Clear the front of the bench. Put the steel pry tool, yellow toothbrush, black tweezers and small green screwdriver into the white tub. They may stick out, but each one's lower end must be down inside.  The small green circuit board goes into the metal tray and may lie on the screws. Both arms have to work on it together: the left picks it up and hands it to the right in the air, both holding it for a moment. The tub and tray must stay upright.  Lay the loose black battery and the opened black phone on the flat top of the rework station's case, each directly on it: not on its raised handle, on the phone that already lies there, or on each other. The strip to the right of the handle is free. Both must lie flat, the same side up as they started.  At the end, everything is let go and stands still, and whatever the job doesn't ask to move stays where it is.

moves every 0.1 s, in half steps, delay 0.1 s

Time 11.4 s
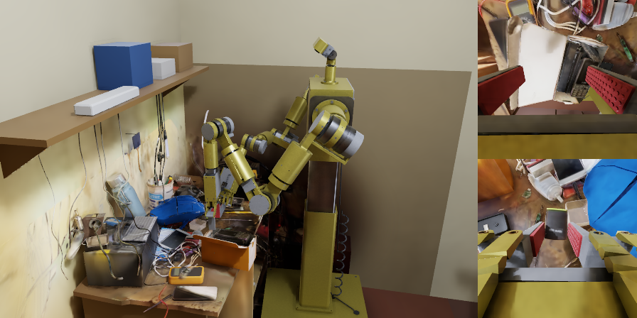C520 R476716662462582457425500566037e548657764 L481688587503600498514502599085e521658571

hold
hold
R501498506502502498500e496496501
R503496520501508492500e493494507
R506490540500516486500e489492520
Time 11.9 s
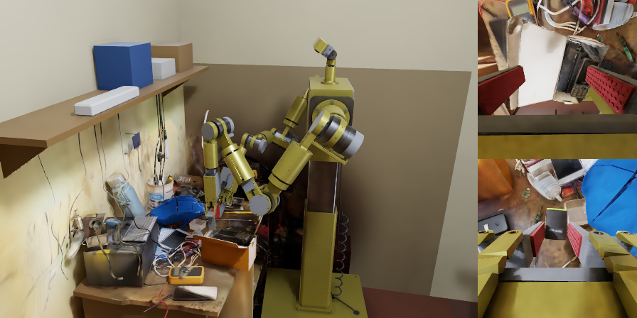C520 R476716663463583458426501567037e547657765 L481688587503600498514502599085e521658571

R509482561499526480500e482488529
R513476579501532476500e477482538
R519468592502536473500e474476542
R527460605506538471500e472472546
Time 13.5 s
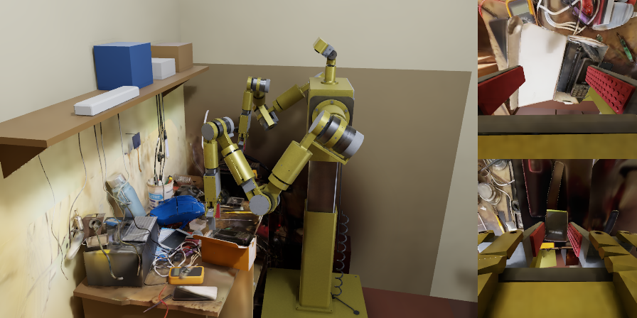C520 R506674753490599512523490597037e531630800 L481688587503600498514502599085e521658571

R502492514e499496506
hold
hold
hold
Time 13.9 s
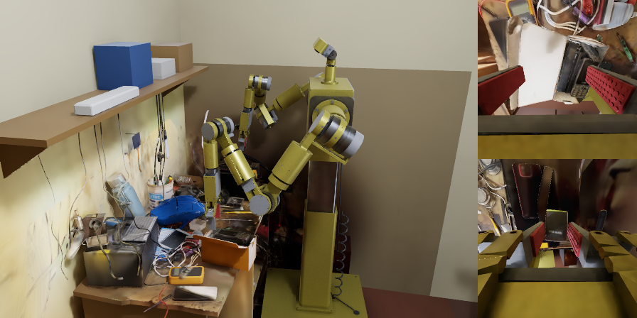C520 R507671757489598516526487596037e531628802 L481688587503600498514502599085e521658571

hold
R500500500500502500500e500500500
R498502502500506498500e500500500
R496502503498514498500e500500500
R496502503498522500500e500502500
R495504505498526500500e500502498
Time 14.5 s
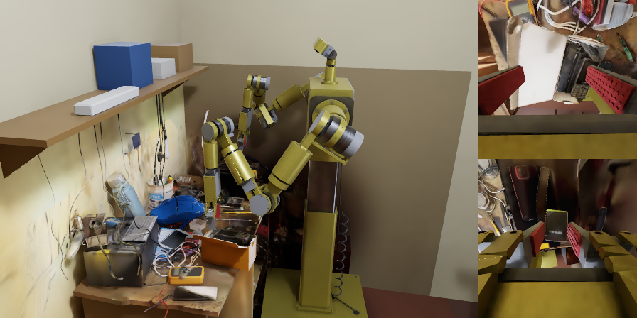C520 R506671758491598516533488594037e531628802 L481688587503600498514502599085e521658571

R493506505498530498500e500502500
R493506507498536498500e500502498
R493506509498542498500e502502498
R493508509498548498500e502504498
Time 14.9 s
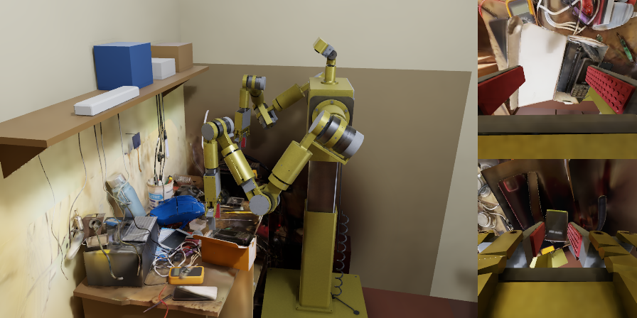C520 R504672759495599516556489582037e531628802 L481688587503600498514502599085e521658571

R491510509498552498500e502504498
R493510509500552498500e502502498
R495512511499556496500e499502496
R495512511499560496500e502504498
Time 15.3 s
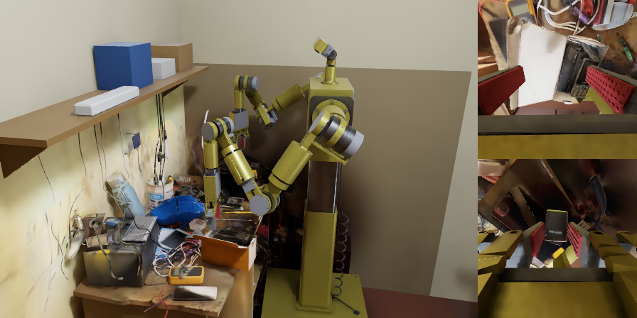C520 R503674762503599515584489553037e531629801 L481688587503600498514502599085e521658571

R495512511501562496500e501504496
R497514510503562495500e499502496
R499514510505564493500e501502496
R502514512505566491500e501504494
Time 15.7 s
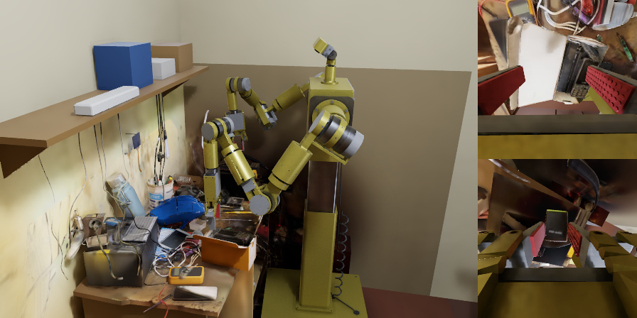C520 R502676765513598513599486507037e532630801 L481688587503600498514502599085e521658571

R503516510507564491500e501506496
R503516508509564491500e501504496
R505516507509564491500e501504496
R507516507511564490500e502506498
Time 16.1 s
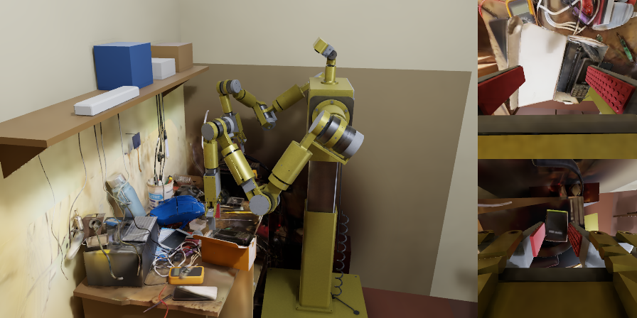C520 R502680767525596509588480458037e532631800 L481688587503600498514502599085e521658571

R509514507512562488500e501504496
R511516507512560486500e501504496
R513516504512556486500e502506498
R512514502512554486500e501504496
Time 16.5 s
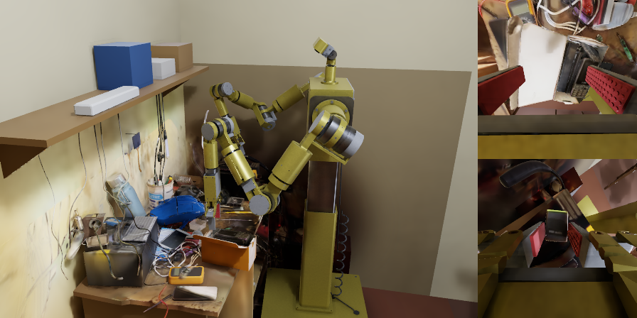C520 R505683768537593502557480420037e532631799 L481688587503600498514502599085e521658571

R512512502514552486500e501504496
R514512502514550486500e501504496
R514512500514544486500e502504498
R512510498514540486500e499502496
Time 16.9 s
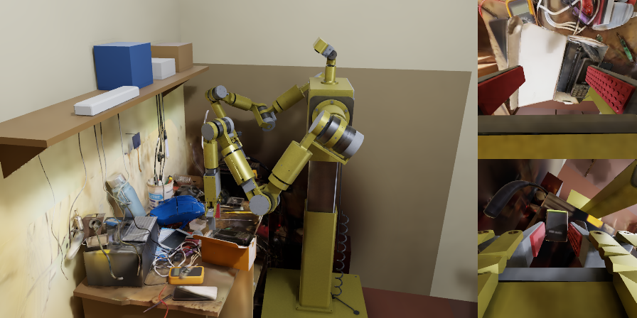C520 R507686769546589496519485403037e533632798 L481688587503600498514502599085e521658571

R512508498512536486500e501502496
R512508498510532488500e502504498
R510508499511528490500e502504500
R508506499509522491500e500502498
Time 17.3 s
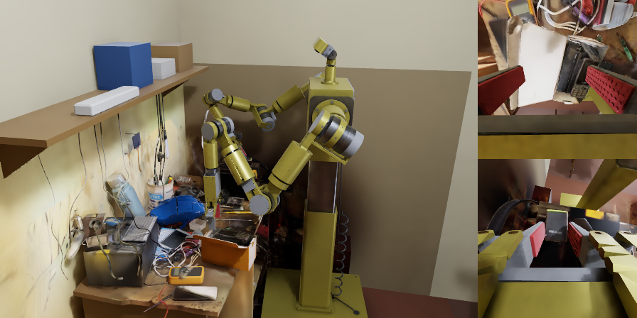C520 R510688769552585491494493400037e533633798 L481688587503600498514502599085e521658571

R508504499507518493500e500502498
R506502499505514495500e500502498
R502502500503506495500e500500498
Re498498498
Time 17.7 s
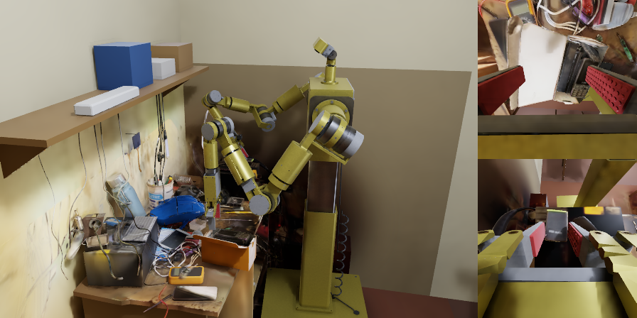C520 R512689768555582488479499402037e533634797 L481688587503600498514502599085e521658571

hold
hold
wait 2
R502510500
R500518500
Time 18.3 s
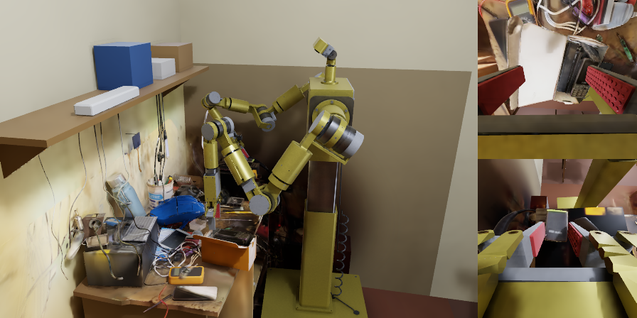C520 R512689768557582488479500402037e533633797 L481688587503600498514502599085e521658571

R500520502
R502520502
R500516500
R500510500
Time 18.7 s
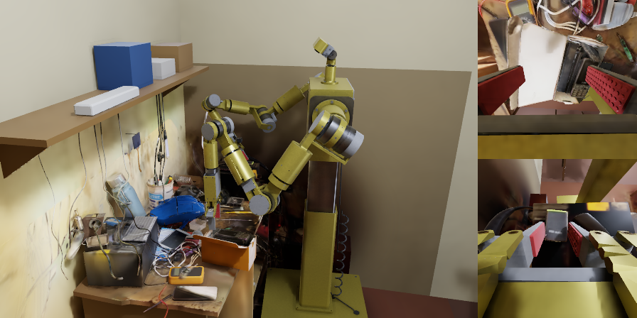C520 R512693768556582488479500402037e533635797 L481688587503600498514502599085e521658571

R500508500
R500508500
R500504500500500500514
R500500500500500500509
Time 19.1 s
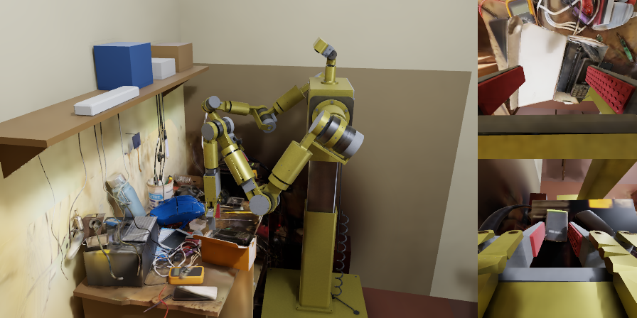C520 R512695768556582488479500402038e533635797 L481688587503600498514502599085e521658571

R500498500500500500506
R500496500
R500484500
R500474500
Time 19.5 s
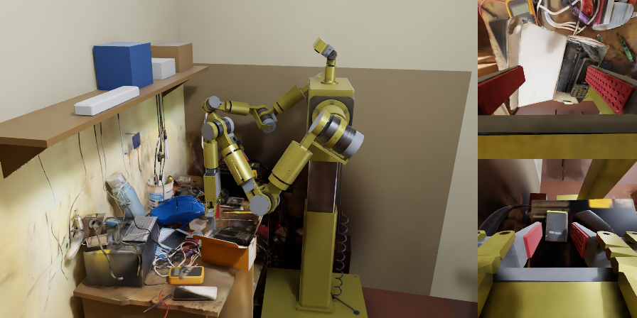C520 R512694768556582488479500402046e533635797 L481688587503600498514502599085e521658571

R500474500e496486513
R500474500500500500495e496484513
R500472502500500500495
R500472500500500500492
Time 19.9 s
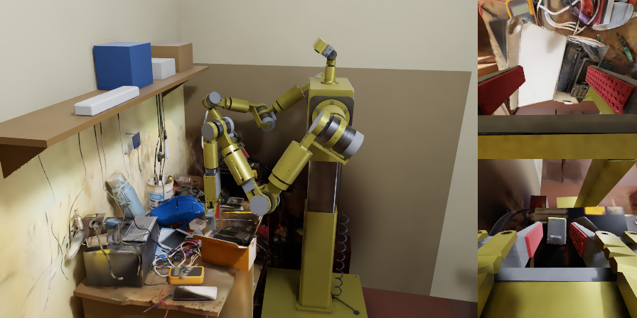C520 R512689768556582488479500402042e533632798 L481688587503600498514502599085e521658571

R498480498500500500492
R498492498500500502492
R500498500500500500495
hold
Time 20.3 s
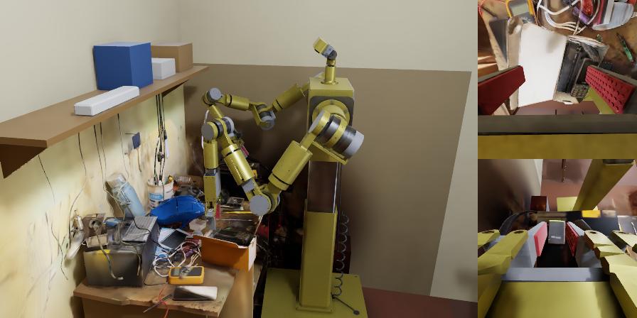C520 R512685768556582488479500402030e532631798 L481688587503600498514502599085e521658571

hold
hold
hold
R500500500498498502500e502502502
R497498496497490505500e500502500
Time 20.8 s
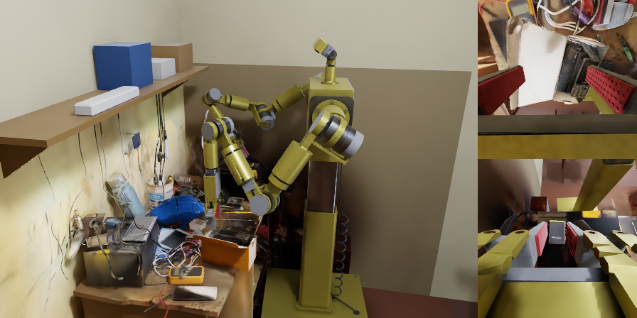C520 R512685768556582488479500402029e532631798 L481688587503600498514502599085e521658571

R495496493493478509500e497500494
R492492489490466514500e499500492
R492490485488458516500e496500488
R491488479486450516500e496498486
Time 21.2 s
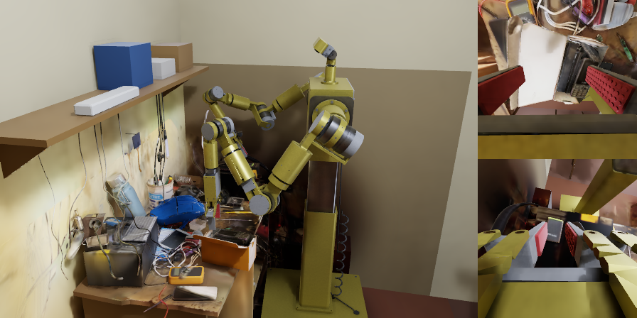C520 R510684766551586493499493400029e532631797 L481688587503600498514502599085e521658571

R490486475484442518500e496498484
R490484473484436518500e495498482
R492480469484432518500e495498480
R495480466484428518500e495498480
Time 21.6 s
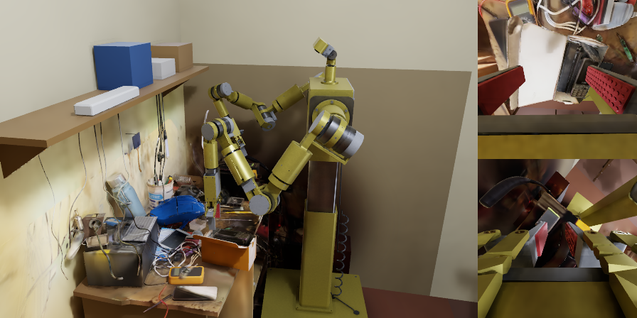C520 R508681762542591503539485409029e531630794 L481688587503600498514502599085e521658571

R497480464486424516500e495498480
R501480462488422516500e495498478
R503480461488424514500e497498480
R505480463490426512500e497498480
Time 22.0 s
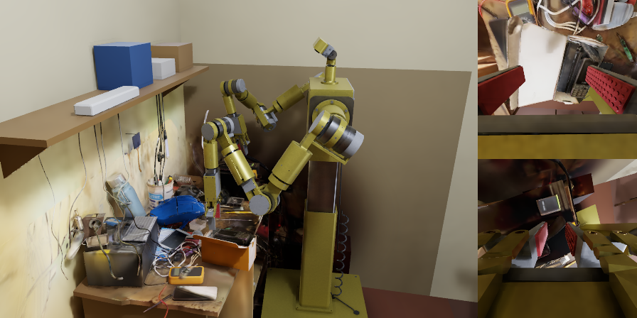C520 R508676753523597513588485455029e530630789 L481688587503600498514502599085e521658571

R507480465493432511500e497498482
R509482466495436511500e497498482
R512484468495440509500e498500486
R510488474497450507500e498500488
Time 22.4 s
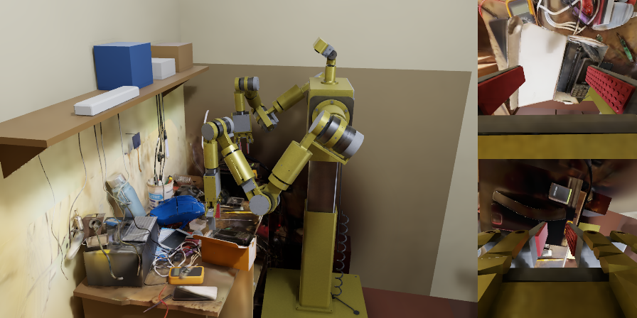C520 R509672746508598516600492505029e529629786 L481688587503600498514502599085e521658571

R509490480499460504500e499500490
R508492485499470504500e499500492
R505496491498484502500e499500496
R501498496500494500500e500500500
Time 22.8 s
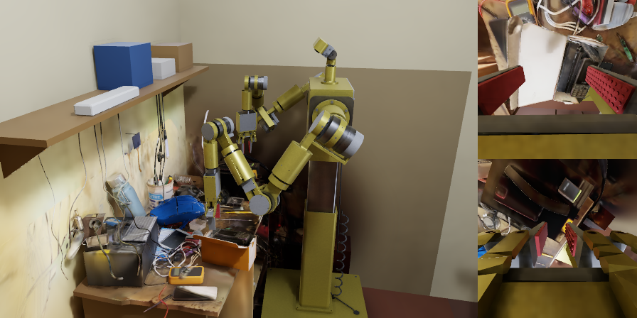C520 R511670742500599516595495532029e529629784 L481688587503600498514502599085e521658571

hold
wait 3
R500502498e502504502
R499508490496496501500e502508502
R497518480492492499500e506514499
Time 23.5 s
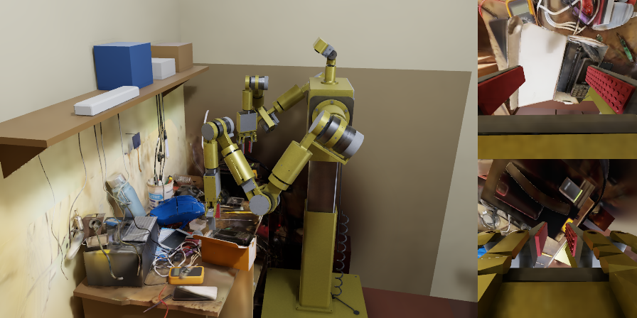C520 R511670741499599515594495535029e529630783 L481688587503600498514502599085e521658571

R496526468492490497500e507520495
R492534461490488497500e511524490
R489540453486486500500e513532492
R488546445486482500500e517536490
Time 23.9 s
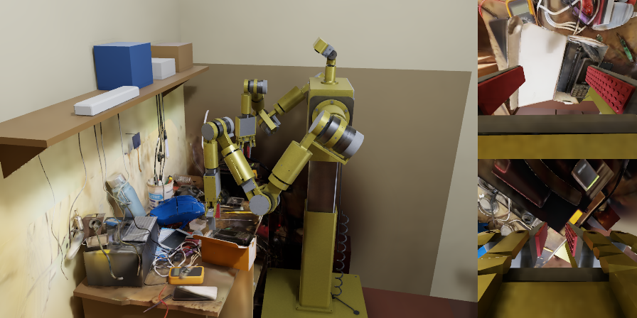C520 R509676733499600508590498543029e531634782 L481688587503600498514502599085e521658571

R485550439484478502500e518538487
R483552436482478505500e523542489
R481556434483476506500e526544484
R476558431483472508500e530546482
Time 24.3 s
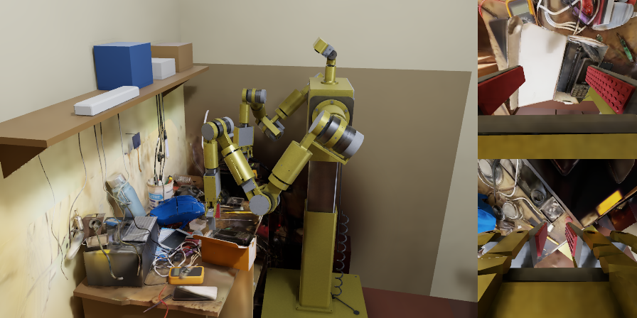C520 R505687720496600494581507558029e535643780 L481688587503600498514502599085e521658571

R476558429485470510500e532546481
R474560429486470514500e536548481
R472558429486466518500e542550482
R472556433489466522500e544550482
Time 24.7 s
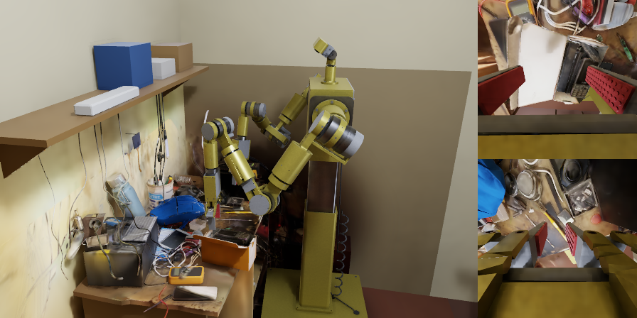C520 R498699704488597481563522574029e542653776 L481688587503600498514502599085e521658571

R470554434489466524500e548548481
R475552435491464525500e550546479
R477546439496464529500e550542479
R480546442498462531500e553542478
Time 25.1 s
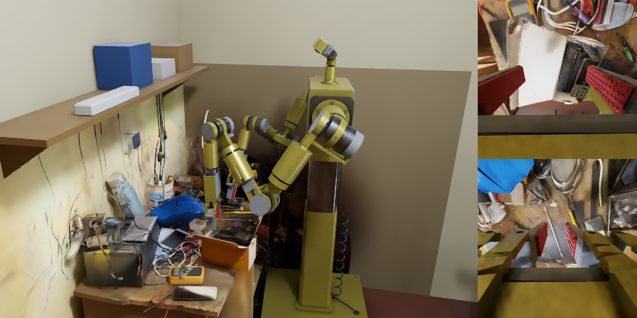C520 R491710690476592470534537586029e552663772 L481688587503600498514502599085e521658571

R484540446500462530500e553538478
R488536447503464532500e553534478
R493530449505464534500e554530480
R497526452507464533500e554528480
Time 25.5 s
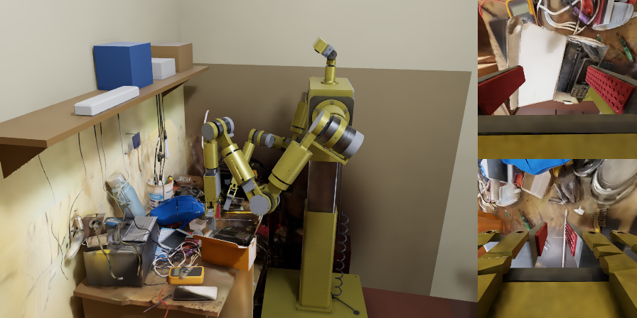C520 R487718678463585462497540592029e564671767 L481688587503600498514502599085e521658571

R501522451509464533500e552524479
R503516453508466531500e550520481
R508512456508470531500e548518483
R511508460510472529500e546516483
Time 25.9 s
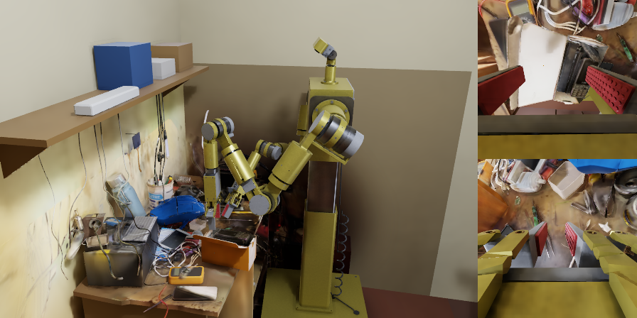C520 R486721669454577456466530589029e573675763 L481688587503600498514502599085e521658571

R515506462510472527500e542512484
R513502464508476525500e539510488
R514502470507480523500e533508489
R514500472507484519500e529506490
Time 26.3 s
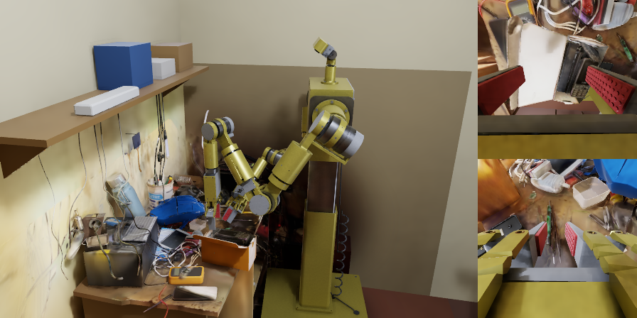C520 R488722660447569451441512580029e583678760 L481688587503600498514502599085e521658571

R511500480506486513500e521504491
R508498485503490510500e515502494
R505500491503496506500e508502497
R503500495e504500497
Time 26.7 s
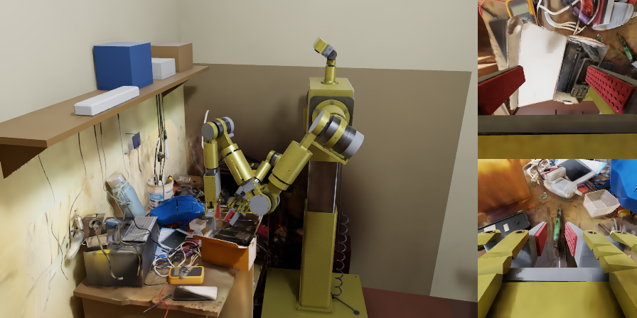C520 R490722656445566448434503575029e587679759 L481688587503600498514502599085e521658571

hold
hold
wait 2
R500504500500500500495
R500508500500500500495
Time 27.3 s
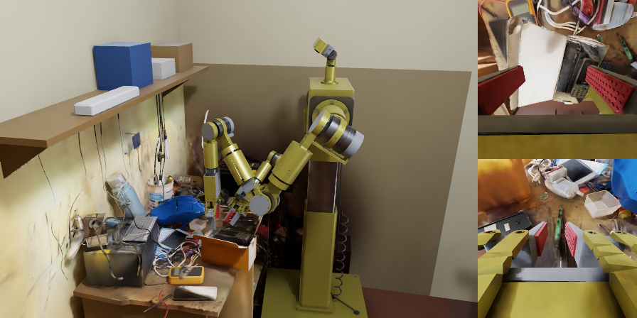C520 R491722655445566448433502574028e587679759 L481688587503600498514502599085e521658571

R500510500500500500495e473500526
R500508500e468498529
R498506502
R500504500
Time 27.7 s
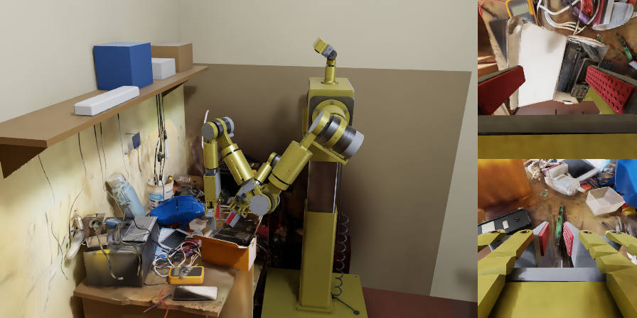C520 R491724655445566448433502574023e584679761 L481688587503600498514502599085e521658571

R500506500
R500506500
R500504500
R498504500
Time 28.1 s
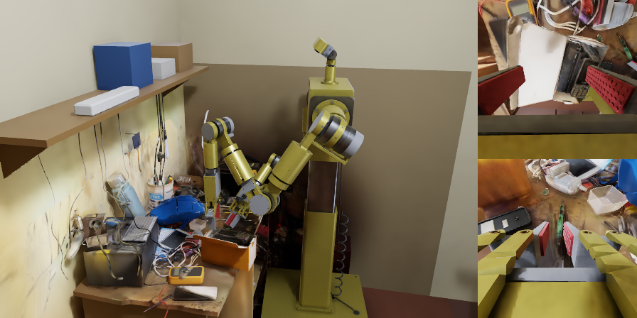C520 R491725655445566448433502574023e584679762 L481688587503600498514502599085e521658571

R500504502
R500504502
R500504500
R500504500
